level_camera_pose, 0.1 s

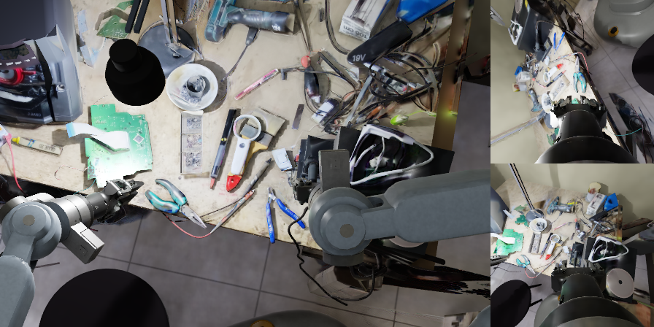R 134 1105 287, -1 90 43, 100 -1 4, 53. L -226 1242 304, 44 78 44, -54 63 -56, 28. Camera 1318, 0 96 28, 100 0 0
R533776322499590543600499504053 L443810326544578544446563444028

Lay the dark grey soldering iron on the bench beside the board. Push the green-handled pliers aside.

R532779323515590540599487493046 L446813327535586537441551437029
